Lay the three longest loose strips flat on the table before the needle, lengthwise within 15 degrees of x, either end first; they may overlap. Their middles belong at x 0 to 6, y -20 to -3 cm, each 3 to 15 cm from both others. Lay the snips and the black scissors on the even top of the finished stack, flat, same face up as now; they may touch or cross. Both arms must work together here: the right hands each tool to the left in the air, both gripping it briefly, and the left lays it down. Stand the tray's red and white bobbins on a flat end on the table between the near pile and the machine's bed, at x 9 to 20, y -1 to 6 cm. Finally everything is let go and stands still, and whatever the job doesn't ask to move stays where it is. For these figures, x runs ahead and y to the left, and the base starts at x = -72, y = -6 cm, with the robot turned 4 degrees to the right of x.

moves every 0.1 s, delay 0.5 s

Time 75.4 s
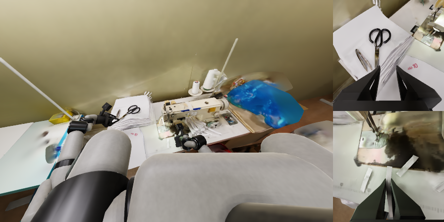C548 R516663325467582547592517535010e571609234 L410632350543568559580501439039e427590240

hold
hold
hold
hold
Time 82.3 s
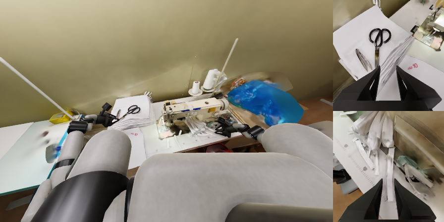C548 R593664342446579529548501588027e613582247 L410632350543568559580501439039e427590240

R499503500
R499504499
R499504498
R499503498
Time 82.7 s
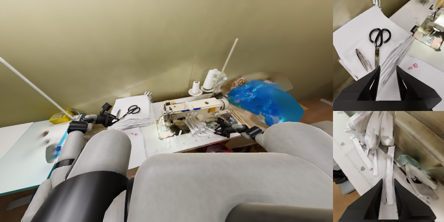C548 R593666342446579529548500588027e611584248 L410632350543568559580501439039e427590240

R499502498
R499502498
R499502498
R499502498
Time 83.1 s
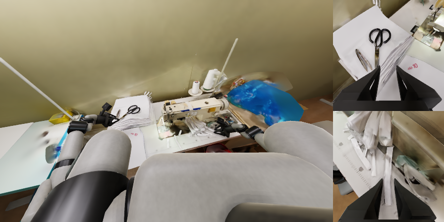C548 R593666343446579529548500588027e611584249 L410632350543568559580501439039e427590240

R499502498
R499502498
R499502498
R499502498
R499502498
R499502498
R499502498
R499502498
R499503498
R499504498
R499504498
R499504498
R499504497
R499504497
R499504497
R499504497
R499504497
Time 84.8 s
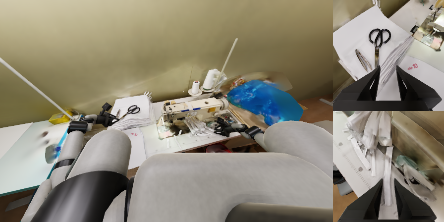C548 R593666344446579530548499588028e611584249 L410632350543568559580501439039e427590240

R499504497
R499504497
R499504497
R499504497
R499504497
R499504497
R499502497499500500471
R499501497499500500471
R501499497500500500485
R501499497500500500485
R501500497499501500485
hold
R502500499
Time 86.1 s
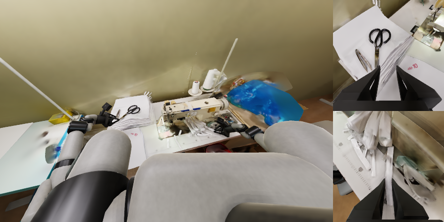C548 R593666344446579530547499588016e611584249 L410632350543568559580501440039e427590240

R503500499
R502500499
R502499499
R502499499
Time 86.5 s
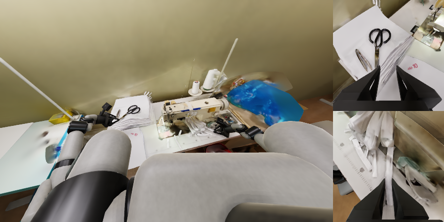C548 R592666343446579529547499588016e611584249 L410632350543568559580501439039e427590240

hold
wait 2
R505498498
R510497496
R519492491
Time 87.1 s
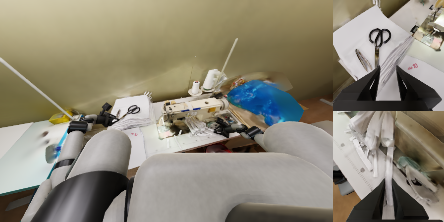C548 R592666343446579529547500588016e611584248 L410632350543568559580501439039e427590240

R525488488
R523475485
R515463485
R497461484
R483466483
R467478485
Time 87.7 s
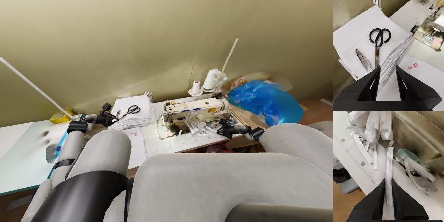C548 R599665339447579529549501587016e613582246 L410632350543568559580501440039e427590240

R464488488
R463487494
R477487501
R476491502502503502490
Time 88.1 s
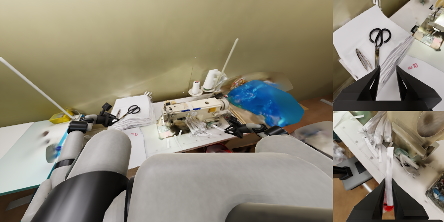C548 R603650335447579531549499587016e620573238 L410632350543568559580501439039e427590240

R471494501501506501490e493511493
R459492499501505502490
R475494501501503502490
R479496503502504501490
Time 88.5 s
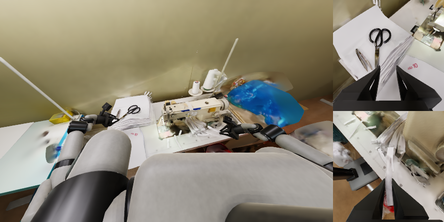C548 R590645329446580527547502588016e620571232 L410632350543568559580501439039e427590240

R472500502501507501490
R459500498501508503490
R474497502502506502490
R475495504502505501490
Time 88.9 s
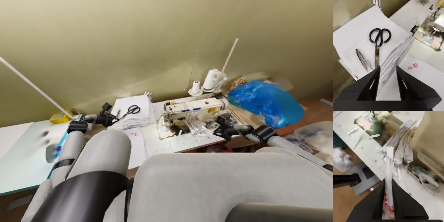C548 R578645327447579530553504585016e618575230 L410632350543568559580501439039e427590240

R470498503501507501490e494509508
R461498501502508502490e490514506
R476497504502506501490
R475495505502506502490
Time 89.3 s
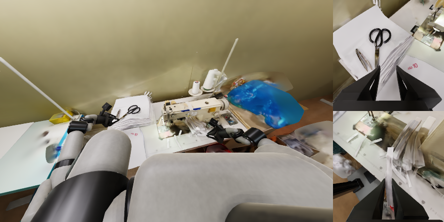C548 R567647325449579534561506579016e616578230 L410632350543568559580501439039e427590240

R472498505502508500490
R460498501502508503490
R474496504502506502490e488511506
R476495506502506501490e489510508
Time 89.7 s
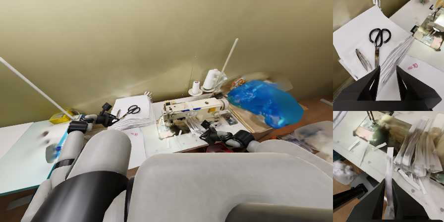C548 R555650322451579537569509572016e613583231 L410632350543568559580501439039e427590240

R472498506502507501490
R464501502501509502490
R476501503501507501490
R475499503501507502490
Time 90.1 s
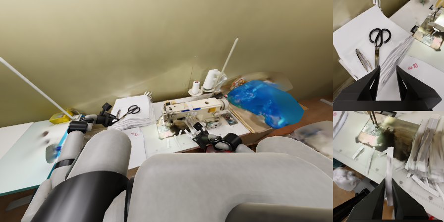C548 R543652320454579541576511565016e606591231 L410632350543568559580501439039e427590240

R472503501501508501490
R462503498500509503490
R476501502501507501490
R479502503501506501490e464513490
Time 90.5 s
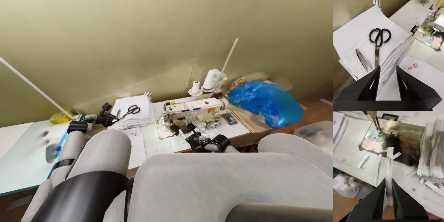C548 R532653320457578545581512557016e598597232 L410632350543568559580501439039e427590240

R480505502501506500490e461512487
R474505498499505503490
R481503500500504502490
R491504505501503501490e478504493
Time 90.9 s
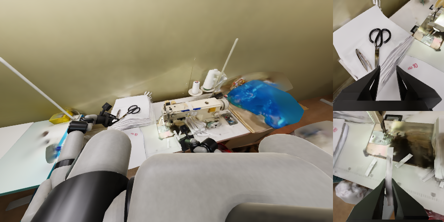C548 R520655318461578548587514548016e586603229 L410632350543568559580501439039e427590240

R495504506e480503492
R496505504
R499505505
R499504507502502500490
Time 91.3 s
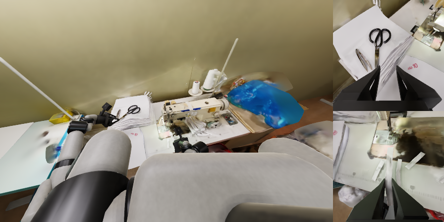C548 R512658316464579550590515542016e573607225 L410632350543568559580501439039e427590240

R499503507e488501496
R500503507e488500495
R500501506
R501499506
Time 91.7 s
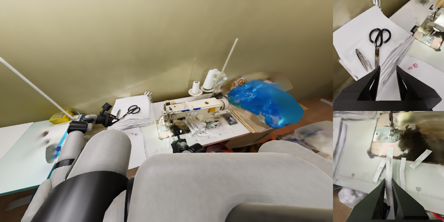C548 R510662316464579550590515540016e568608223 L410632350543568559580501439039e427590240

R501496507
R501496507
R501496507
R501496507
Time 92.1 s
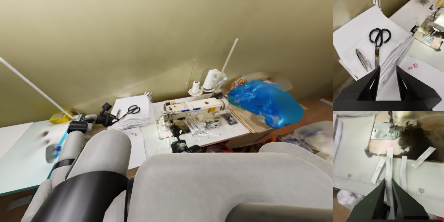C548 R510665316465579550591515539016e565609221 L410632350543568559580501439039e427590240

R500497506
R500498503
hold
hold
hold
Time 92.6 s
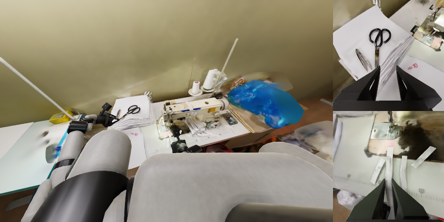C548 R510664316465579550591515539016e565609221 L410632350543568559580501439039e427590240

R500499501501500500514
R500499501501500500510
R500500499500499500509
hold
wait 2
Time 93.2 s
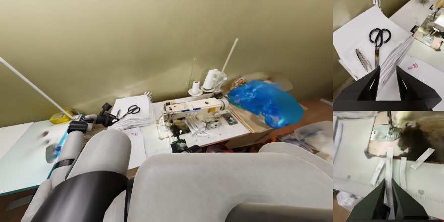C548 R510664317465578551591515539016e564609221 L410632350543568559580501439039e427590240

R501495500
R501490499
R504483499500498500500
R507479499501496500500
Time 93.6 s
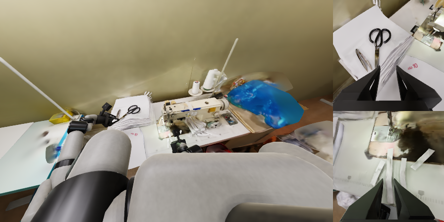C548 R510664317465578552591515539025e565609221 L410632350543568559580501439039e427590240

R517484502502489500500
R524491505502484500500
R535496508504482498500
R531495508504480500500
R532497508504480500500
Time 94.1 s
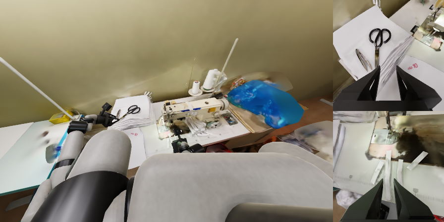C548 R512660318465578552590514541025e568608222 L410632350543568559580501439039e427590240

R532497509505480500500
R532498507504480499500
R533501505503481499500e541467520
R534500507503481499500e536467521
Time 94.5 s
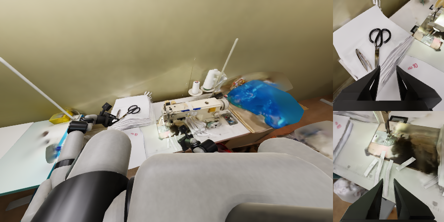C548 R522657320454576546579512560025e584604226 L410632350543568559580501439039e427590240

R536499508504481498500
R535498509504481499500
R533499507503481500500
R535500509503481499500
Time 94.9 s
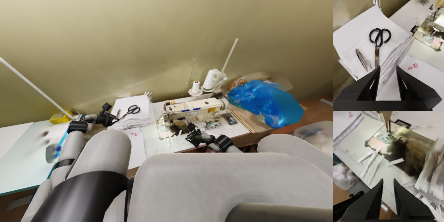C548 R535655324442573537559507580025e601594232 L410632350543568559580501439039e427590240

R535498510504481499500
R534497511505482499500
R529497510504485499500
R519498508503489500500
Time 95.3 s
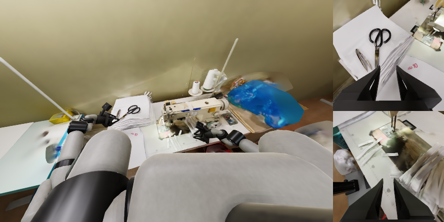C548 R549654328434571523534501594025e612584240 L410632350543568559580501439039e427590240

R514497507503491501500
R513499505502492501500
R512499505502493500500
R508498504502494500500
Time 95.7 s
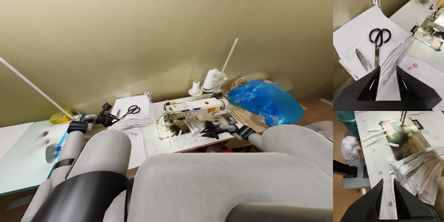C548 R565654331431572507505495600025e614580247 L410632350543568559580501439039e427590240

R506498503501495500500
R505499502501496500500
R504500502501496500500
R504500502501496500500
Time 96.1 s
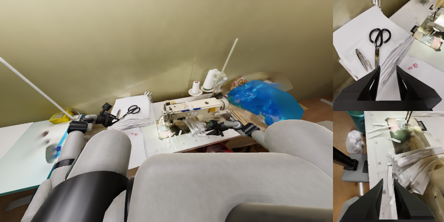C548 R570654333430571502495493600025e613581251 L410632350543568559580501439039e427590240

R505500502501496500500
R503499502500497501500
hold
R498499500
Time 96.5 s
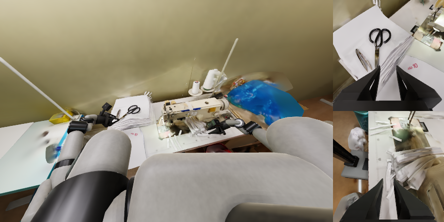C548 R574654334430572498487491599025e612581254 L410632350543568559580501439039e427590240

R497500499
R497500499
R498499499
hold
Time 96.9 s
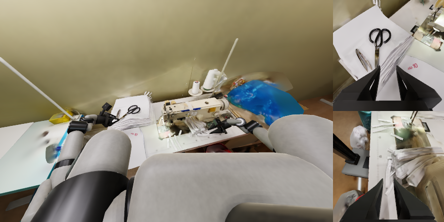C548 R576654335430572496484490598025e611581256 L410632350543568559580501439039e427590240

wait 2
R498506500
R496513500
R495519499
R495517500501501500500
R496513502
R497511502
R498508501
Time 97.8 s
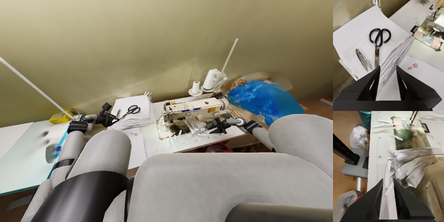C548 R575655335430571496484490598025e610582257 L410632350543568559580501439039e427590240

R498505502
R499505502
R500507502
R500506502
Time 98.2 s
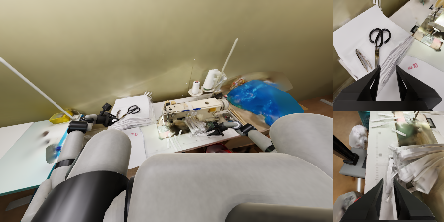C548 R574662334430571496484490598025e607586258 L410632350543568559580501439039e427590240

R499504502
R500503502
R500504501
R500504501
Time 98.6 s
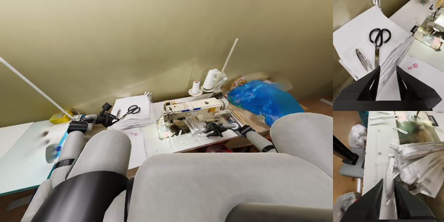C548 R573665334430571496484490598025e605587259 L410632350543568559580501439039e427590240

R501503501
R501503500
R501503500
R501503500
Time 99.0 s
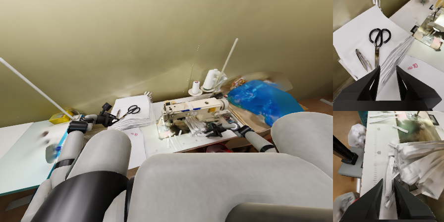C548 R573665335430571496484489598026e604588260 L410632350543568559580501439039e427590240

R501503500
R501502500
R501502500
R501502500
R501502500
R501502500
R501502500
R501502500
R501502500
R501501500500501499474
R501500500500501499474
R501500499499501500488
R501501498
hold
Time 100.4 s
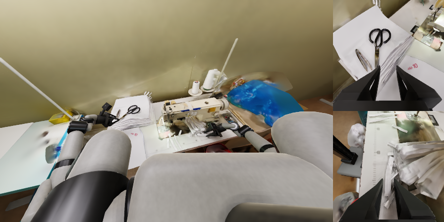C548 R573665335430571496483489598026e603588261 L410632350543568559580501439039e427590240

hold
R500501499496500499500
R501502498493501499500
R501502499492500499500
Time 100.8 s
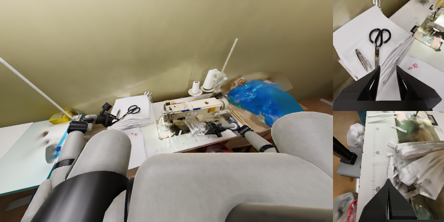C548 R572665336430571497484488598000e603588260 L410632350543568559580501439039e427590240

R501503498492500499500
R501503498495500499500
R501503498
R501503497
R501503497
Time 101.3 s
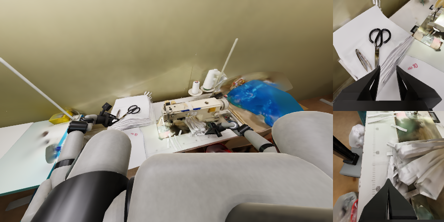C548 R573665336430572494484493599000e603587261 L410632350543568559580501439039e427590240

R500503497
R501503497
R501503497
R501503497
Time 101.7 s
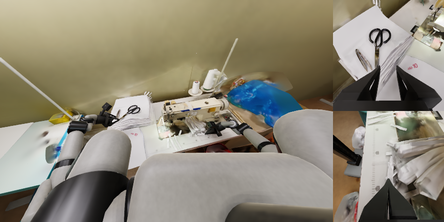C548 R573665336431571491484498599000e603587263 L410632350543568559580501439039e427590240

R501503496
R501502497
R501502497
R500503496
R500503497
R500502494
R501502491
R501503487
R502503487
R502503487
R502502487
R502501487
R502500487
